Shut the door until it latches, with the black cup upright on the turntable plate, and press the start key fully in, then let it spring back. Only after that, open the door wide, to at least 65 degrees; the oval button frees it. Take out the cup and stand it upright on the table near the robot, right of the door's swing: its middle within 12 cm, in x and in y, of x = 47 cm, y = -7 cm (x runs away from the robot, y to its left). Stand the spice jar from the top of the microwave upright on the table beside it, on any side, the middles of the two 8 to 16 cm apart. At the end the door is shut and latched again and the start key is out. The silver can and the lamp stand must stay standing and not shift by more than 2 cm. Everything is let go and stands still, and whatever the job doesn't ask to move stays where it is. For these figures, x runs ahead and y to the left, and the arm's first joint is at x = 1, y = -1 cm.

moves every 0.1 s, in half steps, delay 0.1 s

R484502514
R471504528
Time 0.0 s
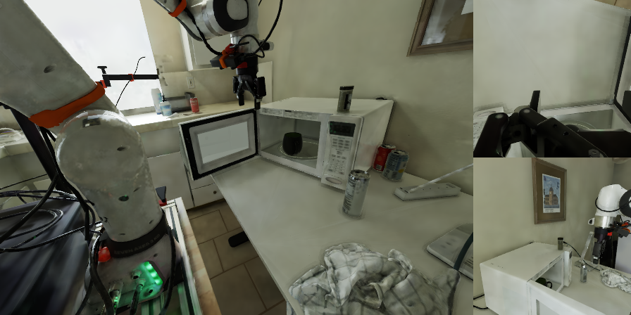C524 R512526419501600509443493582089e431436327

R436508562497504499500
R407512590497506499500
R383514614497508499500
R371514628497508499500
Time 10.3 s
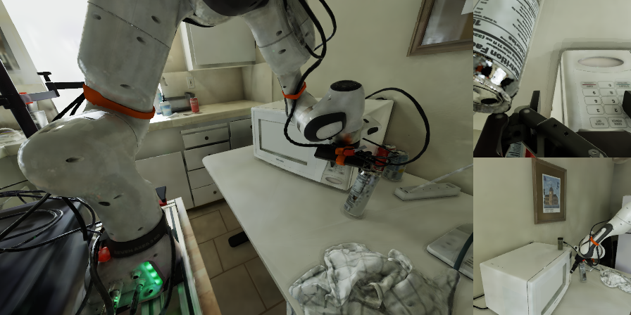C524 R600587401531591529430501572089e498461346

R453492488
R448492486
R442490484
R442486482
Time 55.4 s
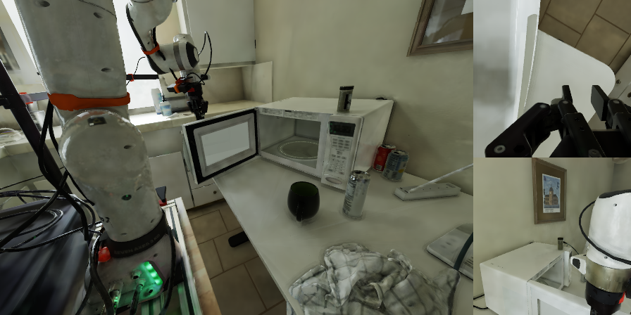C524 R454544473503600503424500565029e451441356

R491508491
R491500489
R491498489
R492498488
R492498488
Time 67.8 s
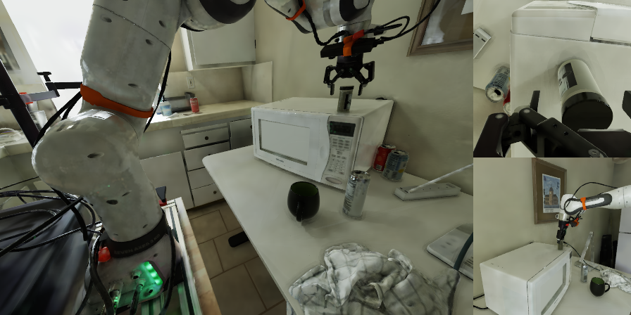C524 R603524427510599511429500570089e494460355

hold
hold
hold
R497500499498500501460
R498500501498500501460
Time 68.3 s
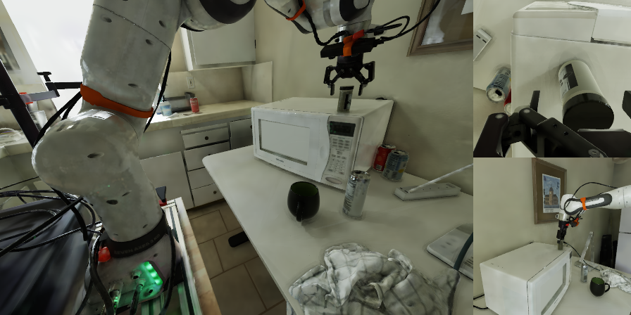C524 R603524426510599510429500570085e494460355

R500500500500500500460
R501500502500500500460
R502502499500500500460
R502502499500500500460
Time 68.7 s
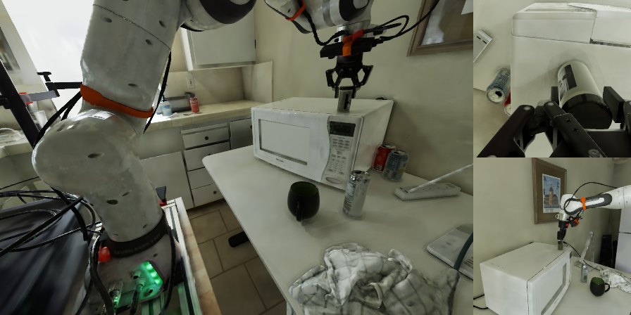C524 R602524426510599510429500570044e494460355

R500502500500500500460
R500502500500500500460
R499484498500500500460
R496466495
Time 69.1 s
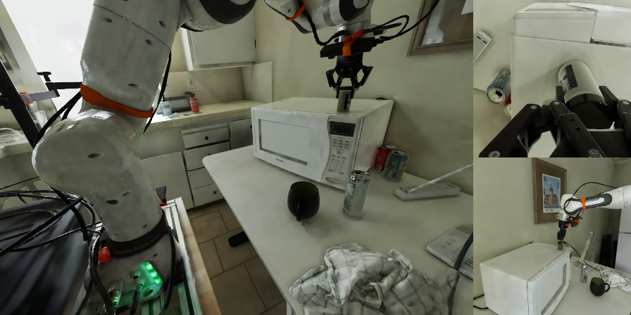C524 R602524426510599510429500570044e494460355

R475456478500498500490
R452452462502494499490
R418462436502490499490
R388472412500488500490
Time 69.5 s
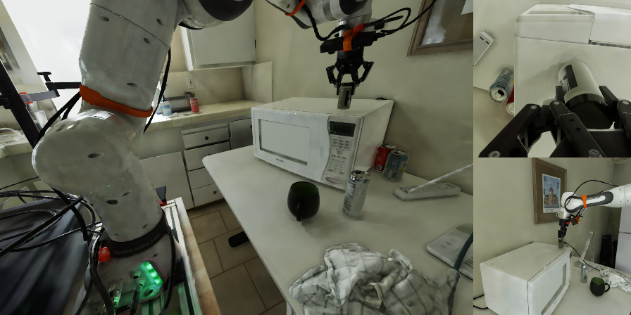C524 R601520424510599509429501570044e492458354

R361484396503484501490
R341496385504482500490
R338536393506480499490
R341572405505482498490
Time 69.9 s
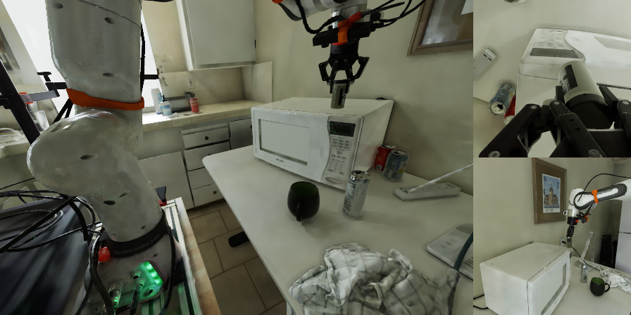C524 R587517412508599508425501566044e479447346

R363622434505484496490
R385656459505484496490
R407676478505486496490
R422680491505486498490
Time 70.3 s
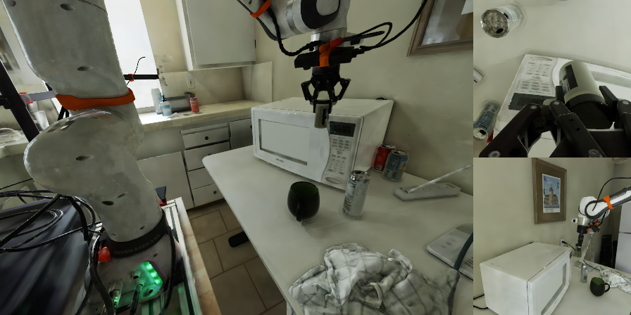C524 R571534404507599508420501560044e465440341

R429676499505488498490
R436672505507488497490
R442670507507488497490
R445670505505486496490
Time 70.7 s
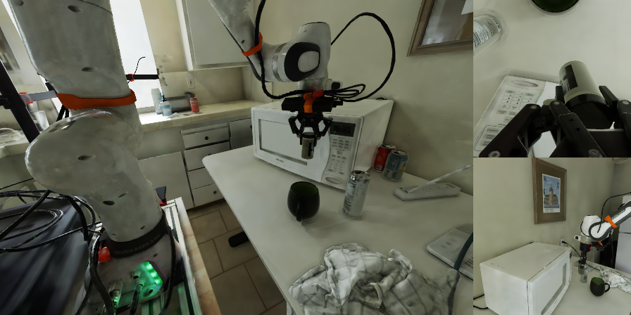C524 R562562404506599509417500556044e468441343

R453654503505488496490
R461638502503488497490
R476614500503490497490
R486598498502494495490
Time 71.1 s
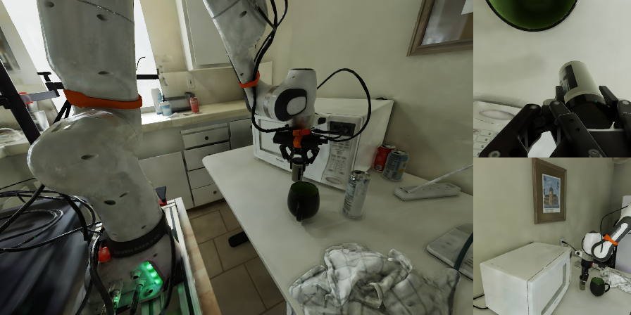C524 R555586405505599511415499552044e478447347

R496574495502496495490
R499558494502498495490
R500538496502498495490
R504526498502498495490
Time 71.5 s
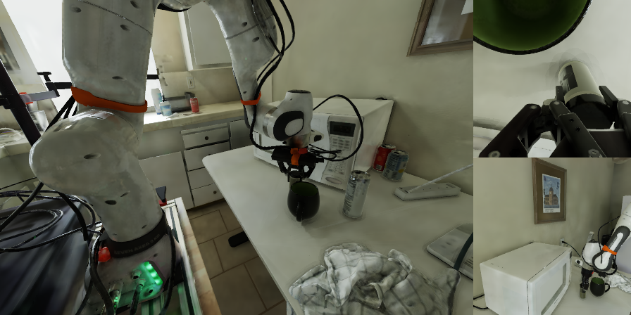C524 R553600405505599511414498550044e486452350

R504510500502500495490
R501508497
R498508496
R498508495
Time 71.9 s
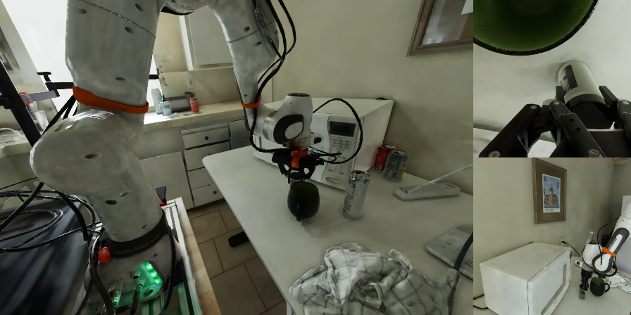C524 R554601406506599511413499550044e487453351

R498508495
R495508494
R495508494
R495508494
